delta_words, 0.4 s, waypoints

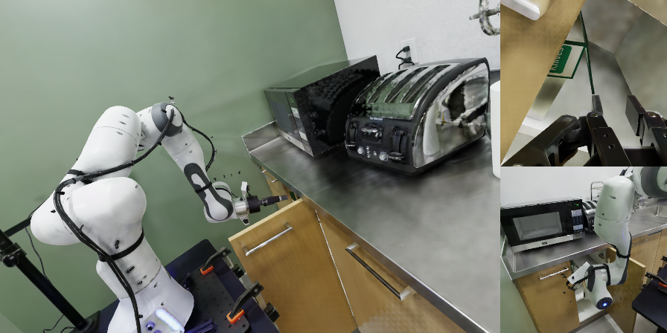R -59 537 930, 97 20 12, 20 -48 -85, 29. Camera 658, -14 34 93, 93 38 0

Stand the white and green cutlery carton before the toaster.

R right 25 down 21 away 13 tipnear 6 ccw 6 tipright 9 open 7
